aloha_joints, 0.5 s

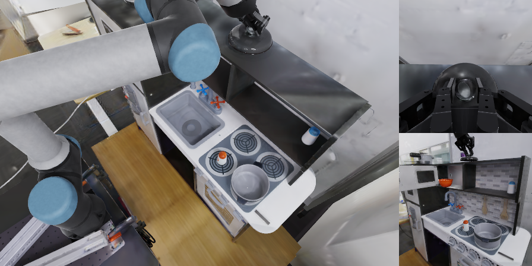R joints -205 -88 83 -120 -76 -19, 647 -93 945, 61 -2 -79, -3 -100 0, 29. Camera 176 -404 1313, 35 38 -85, 74 -68 0
[-3.586, -1.541, 1.453, -2.098, -1.323, -0.331, 0.34]

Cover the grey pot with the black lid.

[-3.952, -1.768, 1.609, -1.859, -1.062, -0.788, 0.00]
